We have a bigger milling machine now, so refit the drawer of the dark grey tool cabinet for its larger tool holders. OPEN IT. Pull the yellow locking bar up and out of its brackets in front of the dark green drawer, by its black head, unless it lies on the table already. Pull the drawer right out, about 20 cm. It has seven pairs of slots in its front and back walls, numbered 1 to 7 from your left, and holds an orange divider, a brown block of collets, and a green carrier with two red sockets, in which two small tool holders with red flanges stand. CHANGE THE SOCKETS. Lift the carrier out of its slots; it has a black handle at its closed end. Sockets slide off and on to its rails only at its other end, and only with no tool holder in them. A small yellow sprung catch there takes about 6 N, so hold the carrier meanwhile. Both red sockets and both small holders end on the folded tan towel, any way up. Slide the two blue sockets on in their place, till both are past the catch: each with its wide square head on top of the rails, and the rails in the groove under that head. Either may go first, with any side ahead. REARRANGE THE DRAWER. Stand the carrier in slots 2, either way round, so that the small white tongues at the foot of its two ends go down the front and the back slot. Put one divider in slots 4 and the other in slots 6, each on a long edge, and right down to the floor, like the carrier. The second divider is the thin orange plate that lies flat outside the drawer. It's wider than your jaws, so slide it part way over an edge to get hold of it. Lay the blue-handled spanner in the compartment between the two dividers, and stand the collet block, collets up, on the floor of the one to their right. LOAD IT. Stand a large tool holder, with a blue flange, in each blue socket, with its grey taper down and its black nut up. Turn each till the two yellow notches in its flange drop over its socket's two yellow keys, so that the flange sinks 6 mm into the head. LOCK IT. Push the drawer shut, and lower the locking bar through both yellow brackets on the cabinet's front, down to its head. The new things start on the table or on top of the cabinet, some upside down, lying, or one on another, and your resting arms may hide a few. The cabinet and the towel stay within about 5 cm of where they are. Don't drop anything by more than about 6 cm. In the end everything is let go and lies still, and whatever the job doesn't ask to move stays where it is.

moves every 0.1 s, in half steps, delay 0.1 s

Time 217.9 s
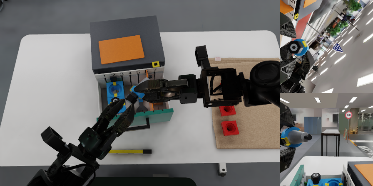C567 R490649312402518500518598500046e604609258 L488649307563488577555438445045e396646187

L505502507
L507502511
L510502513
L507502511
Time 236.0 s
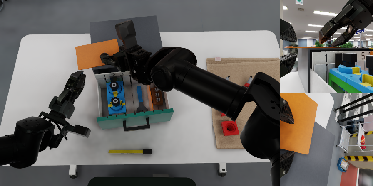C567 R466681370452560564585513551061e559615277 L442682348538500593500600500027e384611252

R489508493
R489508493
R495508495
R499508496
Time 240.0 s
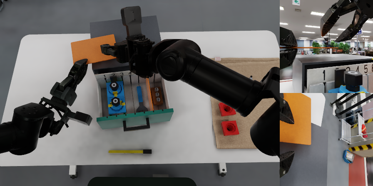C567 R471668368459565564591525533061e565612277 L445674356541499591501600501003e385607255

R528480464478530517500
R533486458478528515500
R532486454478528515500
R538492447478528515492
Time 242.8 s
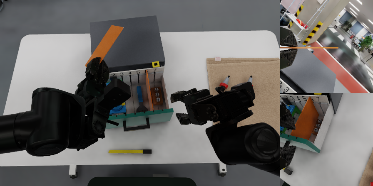C567 R522672308468591527530537412037e607626240 L463647340498532595572567479003e389608259

R530516468487516508500e524488469 L530486486492490481498
R528514470487516510500e522492465 L530492486492490483498
R535518459482524514500 L532498480487482475498
R549526454478530517500 L545500476484480470498
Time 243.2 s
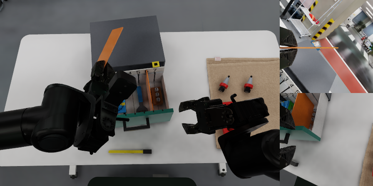C567 R529676299463590520511526404037e612625230 L470647335494544590585549482003e395604264

R545524454478528517500 L534498480485478476498e555320566
R547524458478530515500e500532417 L526500479485478480498e558362547
R547524460480530515500e485546411 L526502481487480479498
R543528456478530519500 L535514473485482476498
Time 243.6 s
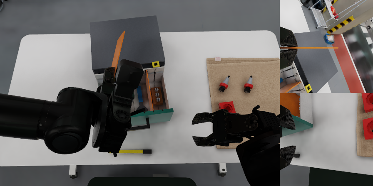C567 R537680291457589515492513401037e614627218 L476648331489554583594533491003e402584272

R542524462480528517500 L535518473485482476498e536480518
R529516478487520510500 L522510483492488485498e530476512
R515508492494508503500e472532473 L522510483492490487498
R504502499e470536486 L524516479490488483498
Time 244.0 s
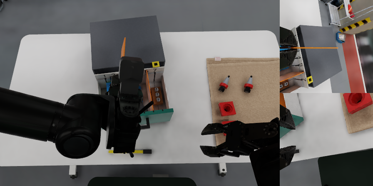C567 R544684285451586512476500403037e612632205 L481651327488563577598518500003e408581275

R496502501 L526518481490488483498
L515510488493494491498e521476507
L513506490495496493498e523464505
L511502493497494492498
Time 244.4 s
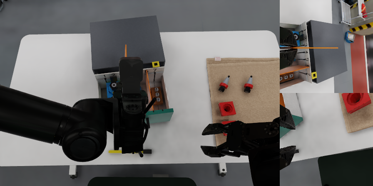C567 R544684285451586512476500403037e609636204 L484653324489569572599508507003e411581277

Re491510495 L513510488495494493498
Re491510495 L513510488493494493498e519482504
L513508488495494491498e521472503
L513504492497496492498
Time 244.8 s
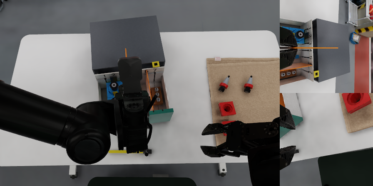C567 R543684285451586512476500403037e608637203 L486655322490572569599502512003e414578277

L507508491495498495498
L505502495
L504498498e512482500
L504500498e514482502
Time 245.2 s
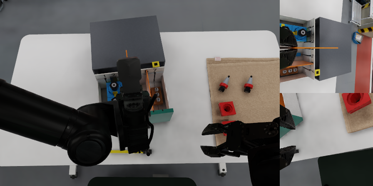C567 R544684285451586512476500403037e608637203 L487656321491574567599500514003e415577277

hold
hold
hold
hold
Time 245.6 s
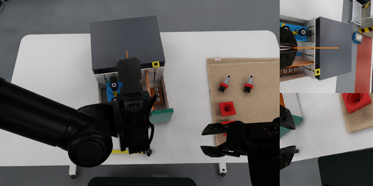C567 R544684285451586512476500403037e608637203 L487656321491574567599500513003e416575278

hold
hold
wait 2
L502504498
L504508498
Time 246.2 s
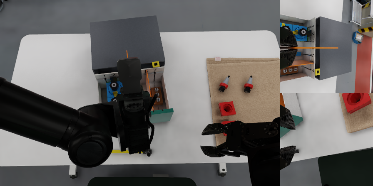C567 R544684285451586512476500403037e608637203 L487656321491574567599500513003e417574278

L504518498e523484505
L500526498e529482504
L498524498
L498526498
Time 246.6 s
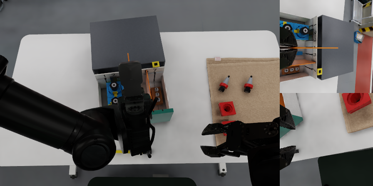C567 R544684285451586512476500403037e608637203 L488660320491574567599499513003e420573278

L501518494
L500512488e519490504
L501510492496500501498e514486500
L500510502494500501498
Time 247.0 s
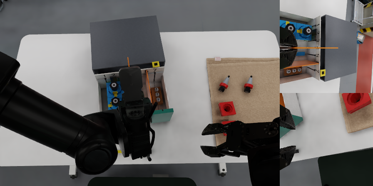C567 R544684285451586512476500403037e608637203 L488663319491574567599499514003e422573279

L499512506492500499498
L499514504492500499498
L497514504e500498500
L499514504496500499498e504498499
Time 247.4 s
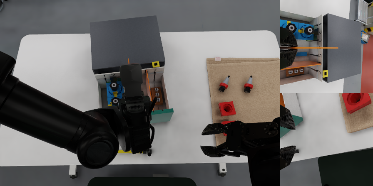C567 R544684285451586512476500403037e608637203 L488666320492577563599500513003e422572279

L499512504
L499512506496500501498
L499514504
L498514502
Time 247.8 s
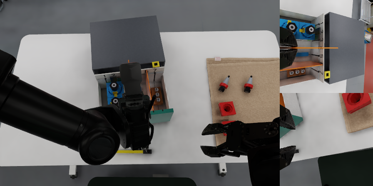C567 R544684285451586512476500403037e608637203 L488669321492579561599500513003e422573279

L500516500
L500516500
L500516500
L500516502
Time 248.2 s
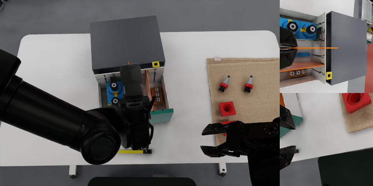C567 R544684285451586512476500403037e608637203 L488671321492579561599500513003e423574279

L500510500
hold
hold
hold
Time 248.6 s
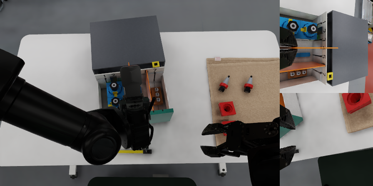C567 R544684285451586512476500403037e608637203 L488672321492579561599500513003e424576280

L500514500
L502526500
L500544498
L500550498
L500538498e499540504
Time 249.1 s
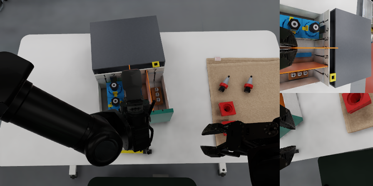C567 R544684285451586512476500403037e608637203 L488680321492579561599500513003e425580280

L500530500e494536501
L500530500
L500528500
L500522498
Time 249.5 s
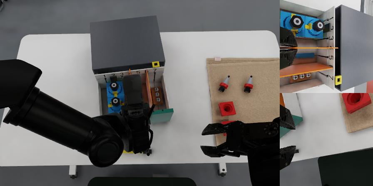C567 R544684285451586512476500403037e608637203 L488684321492579561599500513003e425585281

L500518500
L500512500e492520499
L500512500e492522497
L500514500
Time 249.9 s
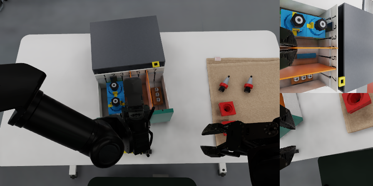C567 R544684285451586512476500403037e608637203 L488688320492579561599500513003e426589281

L500516500
L500512500
L500506500
hold
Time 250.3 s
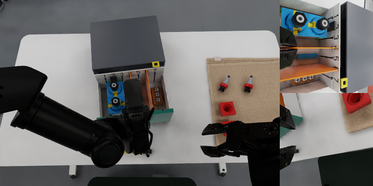C567 R544684285451586512476500403037e608637203 L488690320492579561599500513003e425591281

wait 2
L498502500500500500524
L500502500500500500524
L498500498500500500520
L500498500500500500508
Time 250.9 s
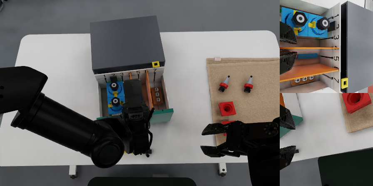C567 R544684285451586512476500403037e608637203 L488690320492579561599500513021e425591281

hold
hold
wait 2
L503468475
L506436451
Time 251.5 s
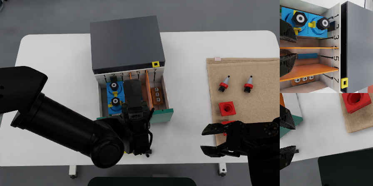C567 R544684285451586512476500403037e608637203 L488688318491579561599501514025e424589281

L514428448499510494500
L512438454499520490500
L506454465500526484500
L504466471503530479500
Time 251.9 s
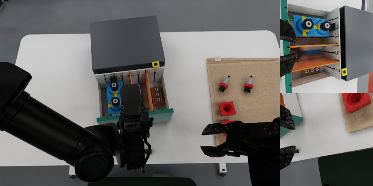C567 R544684285451586512476500403037e608637203 L491677310501580561600495504025e419583279

L494478470511524476483
L492484467517516474483
L487506459519502477478
L485522458524492483487
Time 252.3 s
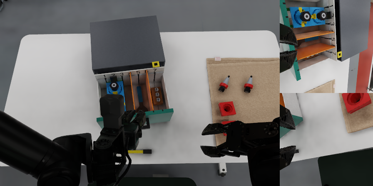C567 R544684285451586512476500403037e608637203 L492670305525569568597478487009e408584275

L488548455520482497495
L491562463515476508500e444730410
L507542477507486505500e402706381
L470538504505474511500e392730302
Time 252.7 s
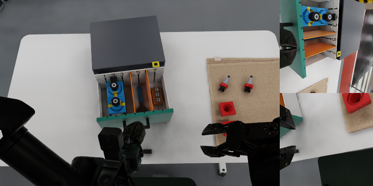C567 R544684285451586512476500403037e608637203 L493676297521557579597477491000e409613267

L467540506502472516500
L478540499500474516500e507676298
L472538500498476516500e524628338
L473538495496480515500e537594366
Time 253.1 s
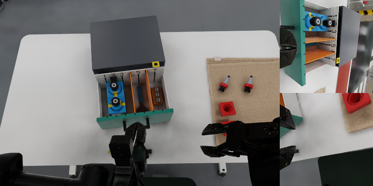C567 R544684285451586512476500403037e608637203 L491681299505555583599488502000e402643240

L485530494493486511500
L497520494495490511500
L500516498497490510500e554542431
L501520494497490508500
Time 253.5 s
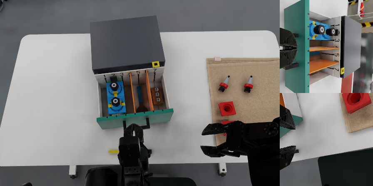C567 R544684285451586512476500403037e608637203 L489685298495556582599496509000e409654224

L499514496497492506500
L500506498e525512471
Le512506482
hold
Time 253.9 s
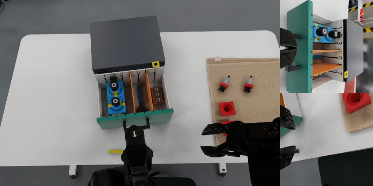C567 R544684285451586512476500403037e608637203 L488687298489557581599501513000e416658216

hold
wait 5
L499502520
L495502543
L492500549e519506494
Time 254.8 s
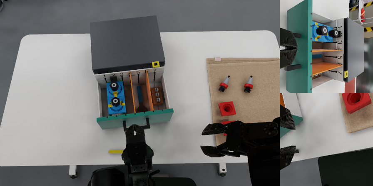C567 R544684285451586512476500403037e608637203 L489687301489558581599500513000e417659216

L491498541e524510483
L490502550
L484500568
L485496556e517502510
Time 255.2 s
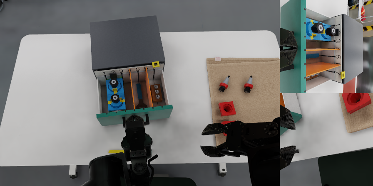C567 R544684285451586512476500403037e608637203 L488688309490558581599500512000e421660216

L485494556e521504507
L490502562
L487498556
L485494560
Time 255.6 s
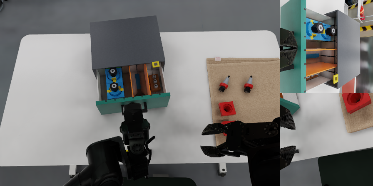C567 R544684285451586512476500403037e608637203 L486688320489558581599500513000e424660221

L490498566
L487496558
L485494558
L488498566
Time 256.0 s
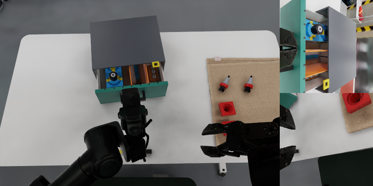C567 R544684285451586512476500403037e608637203 L485688332490558581599500513000e426658228

L487494558
L486494552
L492498549
L490496550
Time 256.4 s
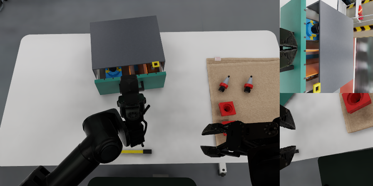C567 R544684285451586512476500403037e608637203 L483688341489558581599500513000e427657233

L491494539
L492496531e491486527
L491496527e487486528
L489496526
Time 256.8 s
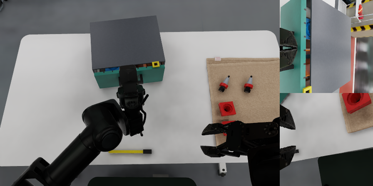C567 R544684285451586512476500403037e608637203 L483688348490558581599500513000e428655238

L491496521
L492496519
L492496519
L493496521e488486520
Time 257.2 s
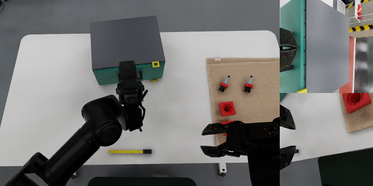C567 R544684285451586512476500403037e608637203 L482688351489558581599500513000e427653242

L494496517e486486520
L493496511
L493498505
L494498503
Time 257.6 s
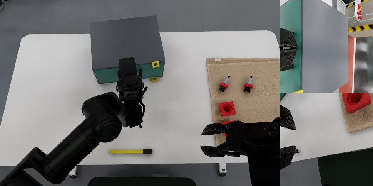C567 R544684285451586512476500403037e608637203 L482687353490558581599500513000e426651244

L494498503
L492498503
L494498503
L496498502
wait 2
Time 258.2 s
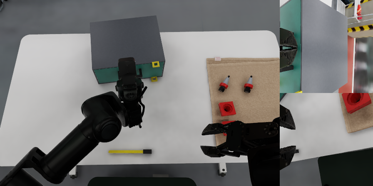C567 R544684285451586512476500403037e607637204 L482687353489558581599500513000e426651244

R475516495500496500500 L500488484
R449530492500490500500 L504476467
R436534488500488500500 L511476456
R436534490500488500500 L509488463502514498500
R434536488498488500500 L504496469504524498500
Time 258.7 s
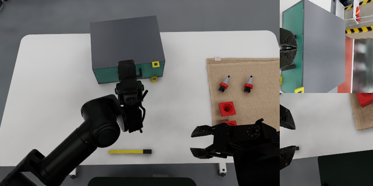C567 R533690284450586509483500402037e605640207 L482682348492556582599499511000e422652241

R438534490498488500500 L496502470504524501500
R438534490500488500500 L498506470504526499520
R436534492500488500500 L496510470504526499520
R436534490500488500500 L491514473502524502517
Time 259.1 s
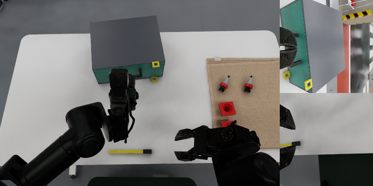C567 R522696282450586505490500401037e600644212 L482681344505553585600498495008e412650238

R438534492500488500500 L494514472502526500540
R438534490500488500500 L493514473504526499540
R442532491500488500500 L489516473504522499533
R463520495500492500500e487506524 L495514478500514500516
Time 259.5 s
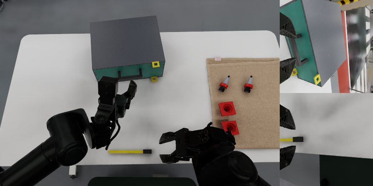C567 R508704280449586501499500400037e594648217 L480683339521549584597498476054e399646233

R488508500e500496516 L493514475502520500506
L496512466506532499500
L486518471502520502500
L491516473500518500500
